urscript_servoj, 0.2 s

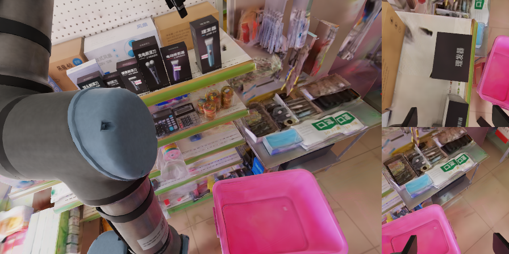R joints -72 -54 -111 -77 81 15, 378 -357 142, 49 -1 -87, 2 -100 2, 88. L joints -74 -107 -45 -110 76 60, 636 272 232, 21 -20 -96, -71 -70 -1, 88. Camera 71 3 468, 53 31 -79, 31 -94 -16
servoj([-1.2481, -0.9372, -1.9345, -1.3522, 1.4113, 0.2543]) # right
rq_move(0) # right
servoj([-1.2917, -1.8632, -0.7818, -1.9183, 1.3230, 1.0443]) # left
rq_move(0) # left

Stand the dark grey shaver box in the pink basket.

servoj([-1.3706, -2.0041, -0.6168, -1.9731, 1.3417, 1.0922]) # left
